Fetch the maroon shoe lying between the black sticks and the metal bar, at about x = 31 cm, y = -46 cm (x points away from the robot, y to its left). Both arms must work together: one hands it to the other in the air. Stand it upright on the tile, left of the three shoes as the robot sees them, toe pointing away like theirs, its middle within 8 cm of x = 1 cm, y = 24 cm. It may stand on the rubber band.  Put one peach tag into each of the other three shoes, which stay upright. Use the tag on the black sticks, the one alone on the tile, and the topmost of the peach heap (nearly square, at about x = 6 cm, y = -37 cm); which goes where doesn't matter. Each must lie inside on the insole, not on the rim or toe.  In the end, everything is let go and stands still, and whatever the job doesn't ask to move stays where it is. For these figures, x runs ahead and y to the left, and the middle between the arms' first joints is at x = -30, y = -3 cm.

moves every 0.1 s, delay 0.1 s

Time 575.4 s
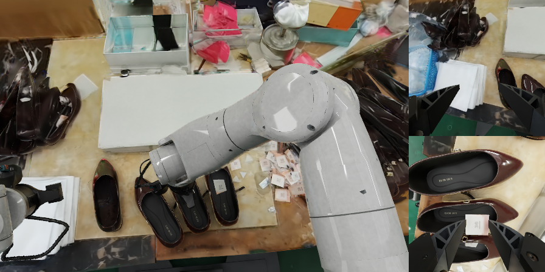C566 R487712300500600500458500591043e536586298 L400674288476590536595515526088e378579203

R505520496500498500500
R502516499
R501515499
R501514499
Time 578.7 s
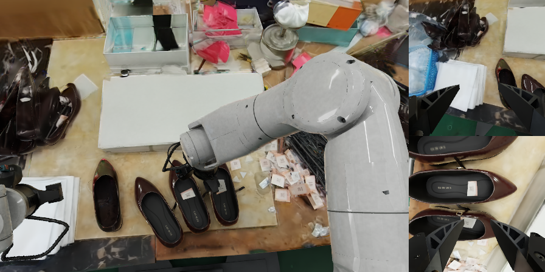C566 R506710311500600499460501592053e547580298 L400674288476590536595515526088e378579203

R521500515
R521502515500503500500
R525505518500503500500
R530507520501504499500
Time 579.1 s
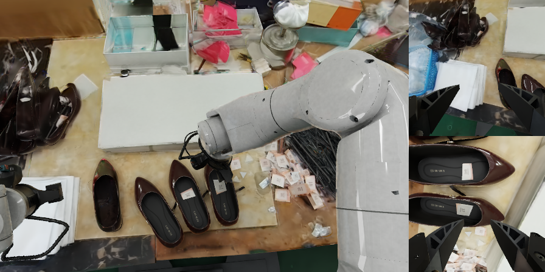C566 R513710317500600499463501593053e551580298 L400674288476590536595515526088e378579203

R520505513
R514509509
R511512507500501500500
R511513506
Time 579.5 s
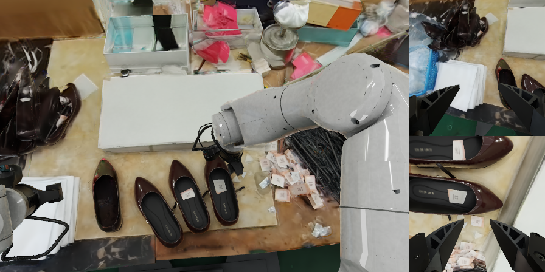C566 R521714323500600500465500594053e554582299 L400674288476590536595515526088e378579203

R508510506
R507508504500502500500
R506507503
R505506503
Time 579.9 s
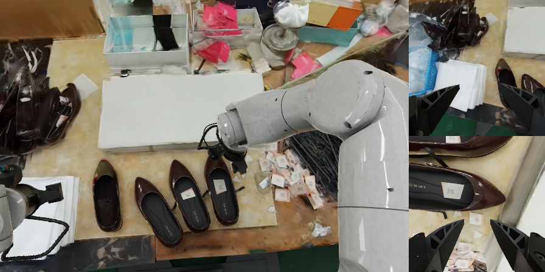C566 R524718325500600500467501594053e555585299 L400674288476590536595515526088e378579203

R504504503
R503504502
R503504502
R504504502
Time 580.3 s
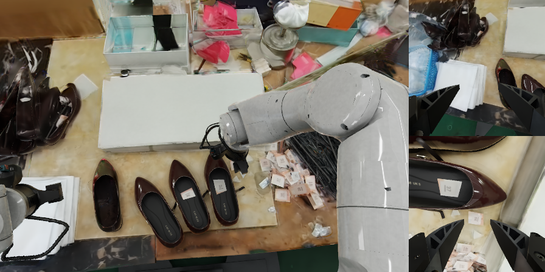C566 R525720326500600500467500594053e555587299 L400674288476590536595515526088e378579203

R503503502
R502502501
hold
hold
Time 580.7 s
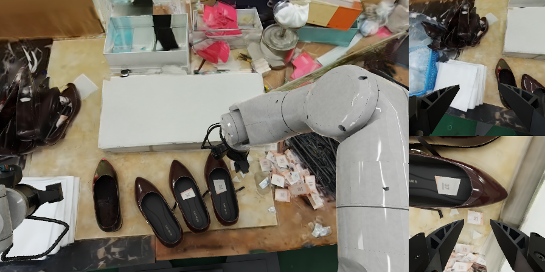C566 R526721327500600500467500594053e555588299 L400674288476590536595515526088e378579203

hold
R502506499500502500494
R502511499500503500494
R502512499
R501509500
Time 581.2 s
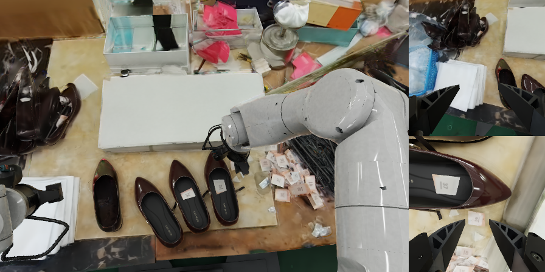C566 R527724326500600499469501595048e555591299 L400674288476590536595515526088e378579203

R500507500
R500506500
R500505501500501500500
R500503501
